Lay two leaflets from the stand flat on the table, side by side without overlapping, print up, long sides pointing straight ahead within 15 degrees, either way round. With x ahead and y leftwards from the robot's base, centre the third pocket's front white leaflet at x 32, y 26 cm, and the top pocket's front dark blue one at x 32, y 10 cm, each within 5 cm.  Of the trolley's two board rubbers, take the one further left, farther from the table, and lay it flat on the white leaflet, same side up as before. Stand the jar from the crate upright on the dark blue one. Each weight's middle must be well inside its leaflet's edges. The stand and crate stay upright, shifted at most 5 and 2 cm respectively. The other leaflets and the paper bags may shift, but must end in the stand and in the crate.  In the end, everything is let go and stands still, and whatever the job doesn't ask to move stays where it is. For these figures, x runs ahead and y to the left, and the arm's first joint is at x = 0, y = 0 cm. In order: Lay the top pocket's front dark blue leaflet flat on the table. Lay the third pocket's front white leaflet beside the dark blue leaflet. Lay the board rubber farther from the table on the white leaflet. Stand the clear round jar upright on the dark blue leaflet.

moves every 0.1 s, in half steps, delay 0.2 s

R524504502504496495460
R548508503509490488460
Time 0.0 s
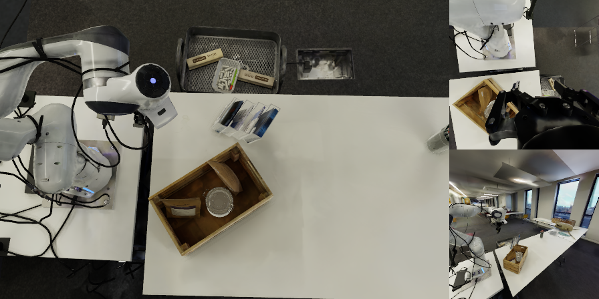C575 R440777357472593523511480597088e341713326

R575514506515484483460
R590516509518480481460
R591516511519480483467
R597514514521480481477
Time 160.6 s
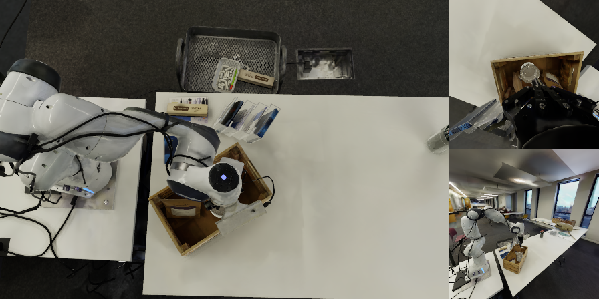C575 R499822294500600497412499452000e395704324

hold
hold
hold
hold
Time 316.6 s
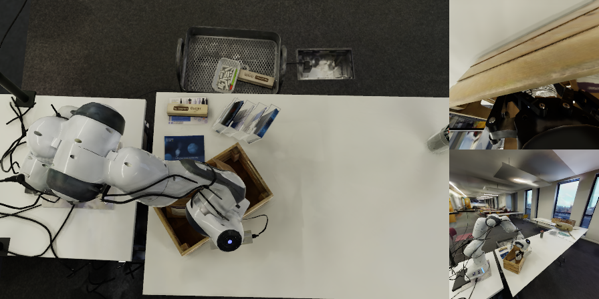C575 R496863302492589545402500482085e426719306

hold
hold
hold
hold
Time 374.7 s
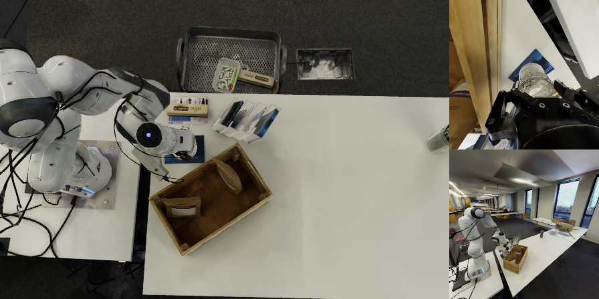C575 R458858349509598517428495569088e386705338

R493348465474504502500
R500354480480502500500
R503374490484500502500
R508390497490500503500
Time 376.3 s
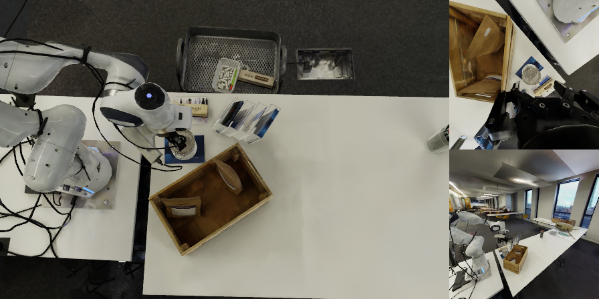C575 R456822345501600499429501571088e342718352

hold
hold
hold
hold
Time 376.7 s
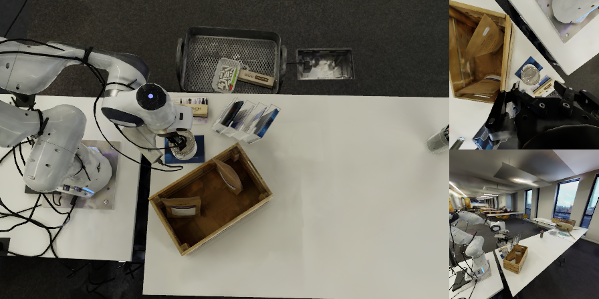C575 R455823345500600500429500571088e343717352

hold
hold
hold
hold
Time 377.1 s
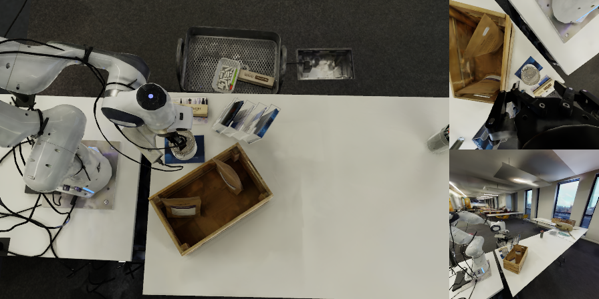C575 R455823345500600500429500571088e343717352

hold
hold
hold
hold
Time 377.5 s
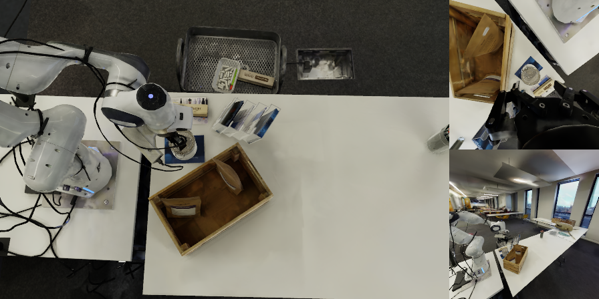C575 R455823345500600500429500571088e343717352

hold
hold
hold
hold
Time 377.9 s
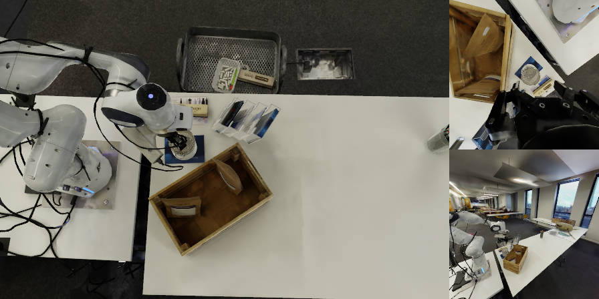C575 R455823345500600500429500571088e343717352

hold
hold
hold
hold
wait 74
done
